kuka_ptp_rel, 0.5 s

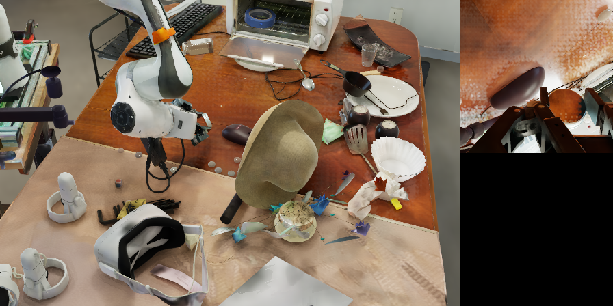R joints -12 49 -24 -111 92 109 -118, 563 -168 73, 51 64 -57, -42 76 49, 43. Camera 560 -1400 1009, 5 76 -65, 100 -6 0

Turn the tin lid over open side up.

PTP_REL {A1 -1.23, A2 3.81, A3 1.45, A4 2.72, A5 1.06, A6 0.35, A7 -20.12}
GRIP(33.9)
